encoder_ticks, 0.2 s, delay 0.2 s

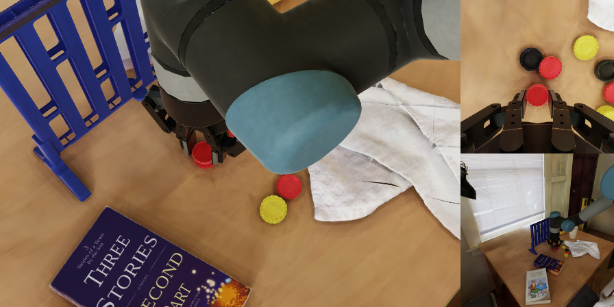R joints -186 -54 99 -134 -90 56, 638 73 29, 0 0 -100, -88 -48 0, 29. Camera 414 219 536, 35 -29 -89, -63 -77 1
-63,1431,3170,521,1025,2685,29

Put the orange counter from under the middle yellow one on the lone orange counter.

-64,1431,3173,520,1025,2685,42
